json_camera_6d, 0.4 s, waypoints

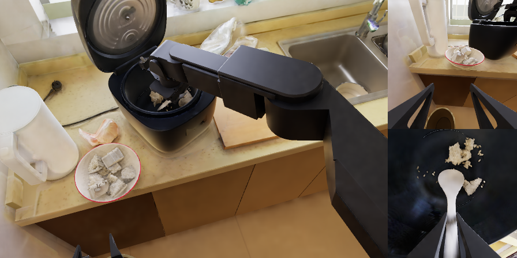R -53 -88 799, 7 46 88, 61 -72 33, 16. L -227 268 643, -33 -62 71, 94 -28 19, 70. Camera 773, 0 -56 -83
{"right": {"position": [-0.053, -0.088, 0.799], "rotation": [-0.788, -0.516, 0.335, 0.611, -0.721, 0.327], "gripper": 0.016}, "left": {"position": [-0.227, 0.268, 0.643], "rotation": [-0.079, -0.732, -0.677, 0.942, -0.278, 0.191], "gripper": 0.070}}

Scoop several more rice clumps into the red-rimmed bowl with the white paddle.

{"right": {"position": [-0.054, -0.084, 0.802], "rotation": [-0.667, -0.628, 0.401, 0.744, -0.587, 0.318], "gripper": 0.000}, "left": {"position": [-0.227, 0.268, 0.643], "rotation": [-0.079, -0.732, -0.677, 0.941, -0.279, 0.191], "gripper": 0.070}}
